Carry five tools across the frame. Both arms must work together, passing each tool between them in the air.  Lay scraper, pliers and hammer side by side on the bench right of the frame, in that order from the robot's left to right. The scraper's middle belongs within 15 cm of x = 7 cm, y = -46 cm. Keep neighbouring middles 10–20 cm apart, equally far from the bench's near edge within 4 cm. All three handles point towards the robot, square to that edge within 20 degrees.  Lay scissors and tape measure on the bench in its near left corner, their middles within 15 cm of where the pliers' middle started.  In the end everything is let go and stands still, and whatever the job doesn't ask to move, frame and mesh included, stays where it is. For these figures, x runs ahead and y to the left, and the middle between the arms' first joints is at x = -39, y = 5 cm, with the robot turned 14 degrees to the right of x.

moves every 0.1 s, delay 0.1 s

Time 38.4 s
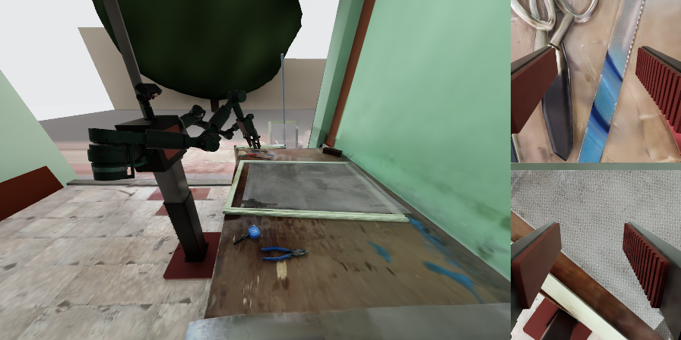C529 R498592500532592524559500420050e437556423 L518652646532594489482495402062e430598613

L540500411503510514500e547462463
L531492426506507513500e543457463
L522484446508504510500e534459467
L514483466508503507500e524466474
L508487482506501504500e514477484
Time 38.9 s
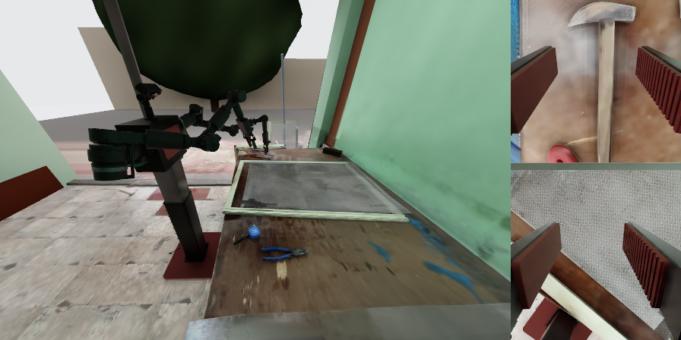C529 R498592500532592524559500420050e437556423 L534650609509599494472497404062e449581597

L504494493e505490493
L501498499
hold
hold
hold
L499506501500500500475
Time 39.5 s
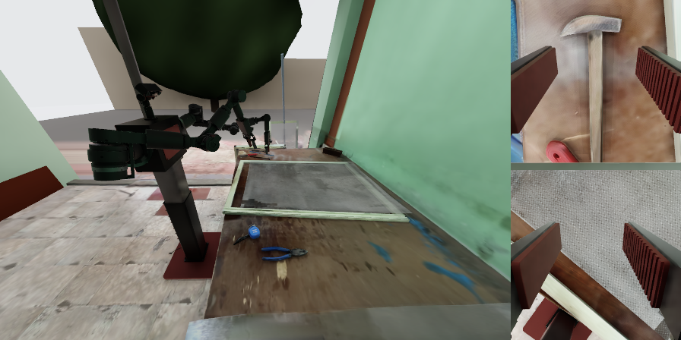C529 R498592500532592524559500420050e437556423 L535648606507600498471500404062e452576593

L497511502500500500475
L495514502500499500482
L495514502
L496512502500500500505
L498512501
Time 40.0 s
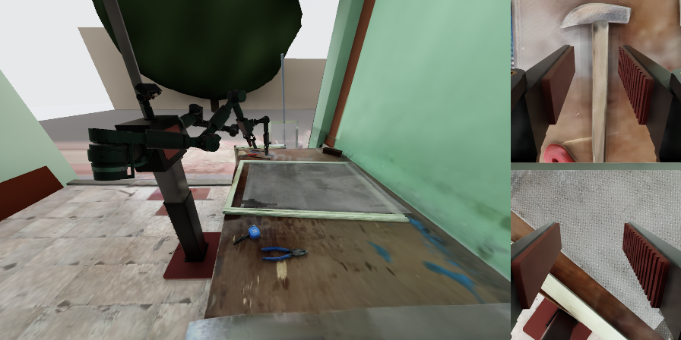C529 R498592500532592524559500420050e437556423 L533653608507600499472501404036e450580594

L499514500
L499515500
L499514500
L500514500
L500514500
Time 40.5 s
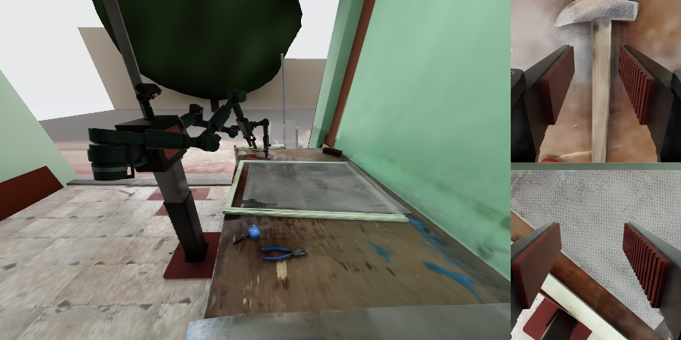C529 R498592500532592524559500420050e437556423 L533660608508600499472501404036e449583594

L499511500
L499507500
L500503500500500500463
L500501500500500500463
L500500500500500500474
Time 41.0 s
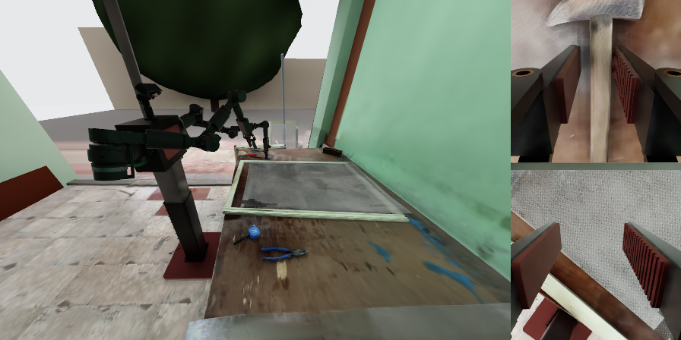C529 R498592500532592524559500420050e437556423 L533663608508600499472501404021e449584594

L500500500500500500485
L500500500500500500485
L500500500500500500485
L500492500
L500482500
L500467497499497500490
L500455495499494500490
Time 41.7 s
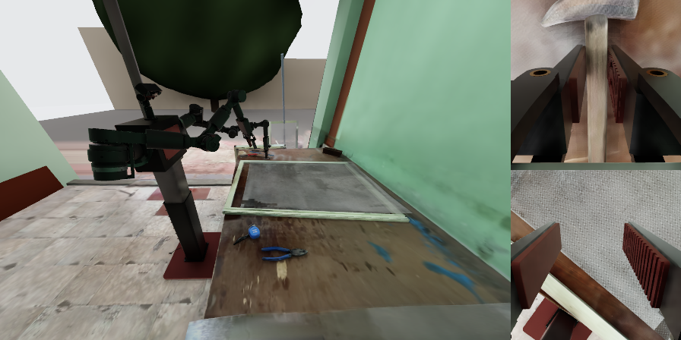C529 R498592500532592524559500420050e437556423 L533659607507600498473500404016e449583593

L498450484499488499490
L496450474499483500490
L494457463499483500490
L493462456499483500490
L492468456499483500490
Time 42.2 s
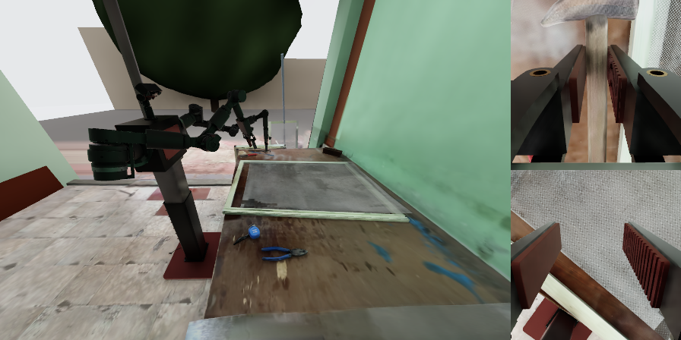C529 R498592500532592524559500420050e437556423 L531636595507600499501498400016e452579588

L493470457499483500490
L492471456499483500490
L492469455499484500490
L492469454499484500490
L492468454499483500490
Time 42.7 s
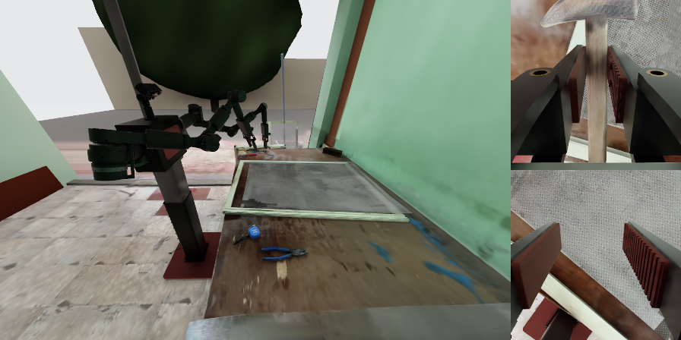C529 R498592500532592524559500420050e437556423 L526621574507600500535497406016e455576574

L495481472500491500490
L499493490
hold
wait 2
L499498485499498500490e500498488
L497490446498493501490e499489459
